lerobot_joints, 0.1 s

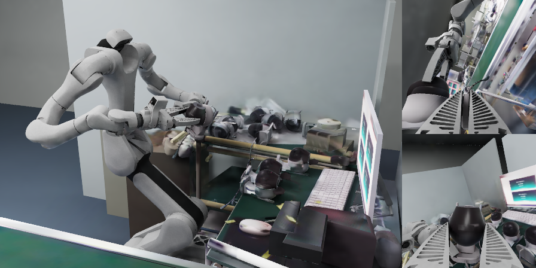R joints -124 -26 36 -151 56 -43 42, 359 -78 298, 54 84 -11, 78 -54 -31, 76. L joints 111 50 -1 -123 19 -47 -25, 320 -21 219, 25 -96 -10, -37 0 -93, 14. Camera 963 -1603 815, -32 88 -34, 94 35 0
{"right_j1.pos": -124.5, "right_j2.pos": -26.1, "right_j3.pos": 36.1, "right_j4.pos": -150.9, "right_j5.pos": 56.3, "right_j6.pos": -43.5, "right_j7.pos": 42.3, "right_grip.pos": 64, "left_j1.pos": 110.8, "left_j2.pos": 49.5, "left_j3.pos": -0.8, "left_j4.pos": -122.6, "left_j5.pos": 18.6, "left_j6.pos": -47.2, "left_j7.pos": -25.1, "left_grip.pos": 12}

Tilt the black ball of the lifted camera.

{"right_j1.pos": -124.4, "right_j2.pos": -26.2, "right_j3.pos": 36.1, "right_j4.pos": -150.8, "right_j5.pos": 56.3, "right_j6.pos": -43.5, "right_j7.pos": 42.5, "right_grip.pos": 96, "left_j1.pos": 110.8, "left_j2.pos": 49.5, "left_j3.pos": -0.8, "left_j4.pos": -122.7, "left_j5.pos": 18.7, "left_j6.pos": -47.1, "left_j7.pos": -25.1, "left_grip.pos": 0}
